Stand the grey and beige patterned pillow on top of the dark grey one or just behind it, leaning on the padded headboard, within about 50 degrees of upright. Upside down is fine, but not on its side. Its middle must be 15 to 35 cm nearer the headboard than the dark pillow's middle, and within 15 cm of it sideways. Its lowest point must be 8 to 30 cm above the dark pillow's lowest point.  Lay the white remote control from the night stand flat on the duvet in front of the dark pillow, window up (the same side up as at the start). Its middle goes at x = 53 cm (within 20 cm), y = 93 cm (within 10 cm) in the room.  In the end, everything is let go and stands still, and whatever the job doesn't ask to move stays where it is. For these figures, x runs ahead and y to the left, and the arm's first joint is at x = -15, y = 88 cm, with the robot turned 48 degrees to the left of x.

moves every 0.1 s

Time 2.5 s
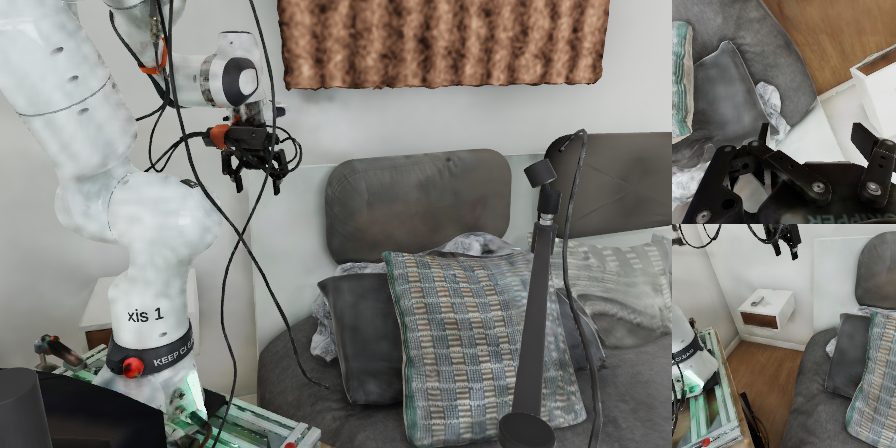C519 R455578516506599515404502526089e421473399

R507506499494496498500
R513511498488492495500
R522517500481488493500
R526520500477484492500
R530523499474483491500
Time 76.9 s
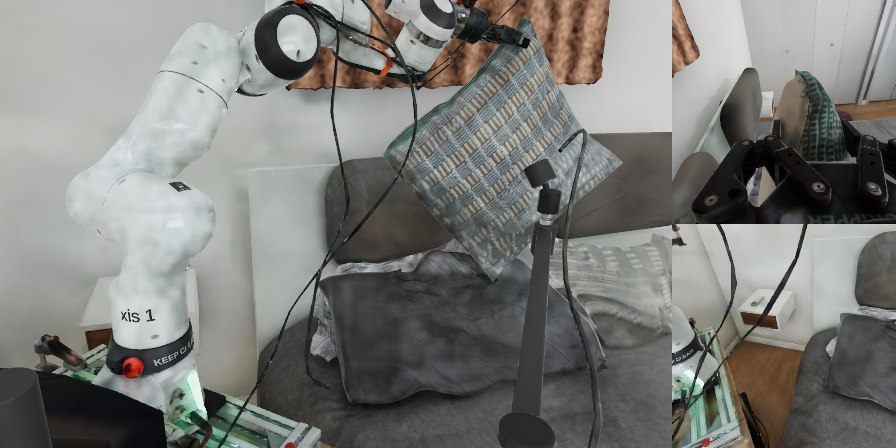C519 R610495560591528530529506405067e471502461

R499496513501500499460
R499495511
R499494509
R499496511
R499496511
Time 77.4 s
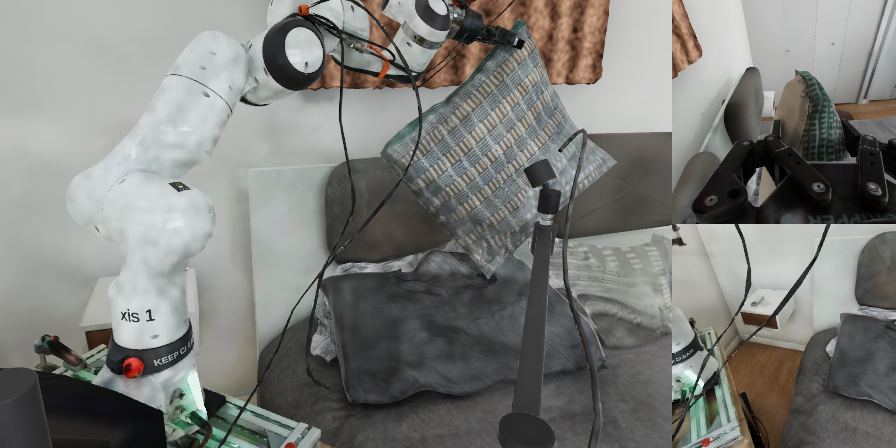C519 R609495565591528529529506404067e473506464

R500495507
R500495506
R500496507
R499496509
R500496507
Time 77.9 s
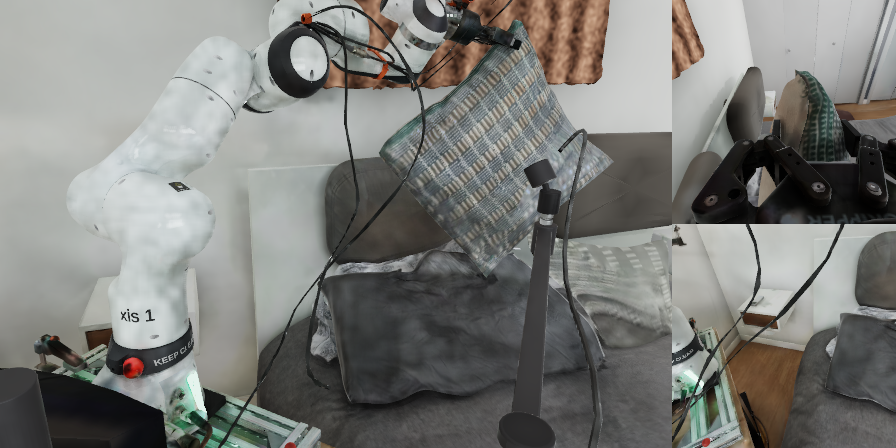C519 R608495568591528529529506404066e474509465

R500495503
R501494500
R500495501
R500495502
R500495502
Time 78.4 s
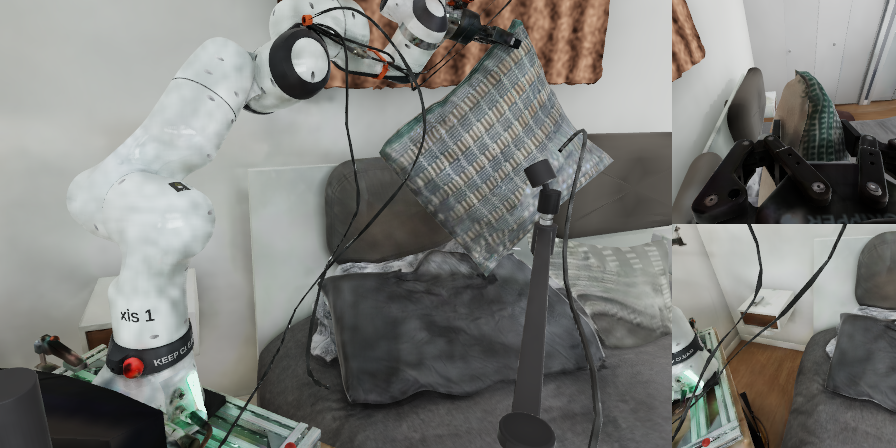C519 R608495568591527530529506405066e475510465

R500496501
hold
hold
hold
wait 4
R501499500502499500490
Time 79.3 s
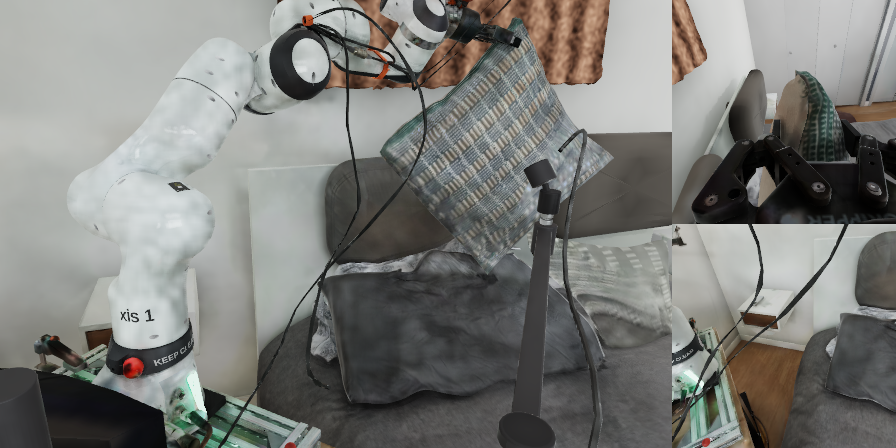C519 R608494568592526530530507405066e475510465

R502498501503498500490
R502499501504497500490
R502499501504498500490
R502500502504498500490
R502499501504498500490
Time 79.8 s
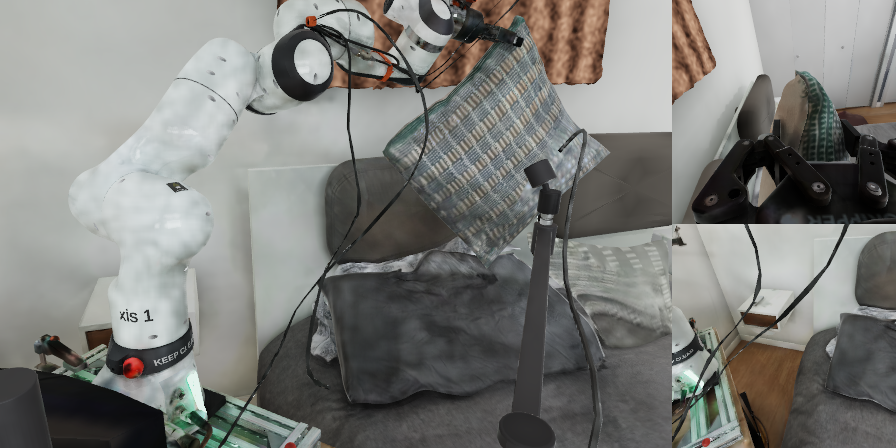C519 R609493569591524535533513406066e476510464

R503499501505498501490
R503500501505498501490
R503500502504498500490
R503500502504498500490
R504500501505498501490
